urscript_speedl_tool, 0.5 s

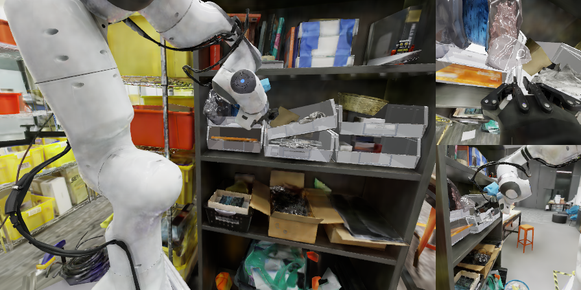R 201 120 805, 39 44 81, 91 -30 -28, 24. Camera 289, 0 27 96, 100 -1 0

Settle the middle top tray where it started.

speedl(in_tool([0.002, -0.001, 0.021, 0.00, 0.00, 0.00]), a=5)
rq_move(193)
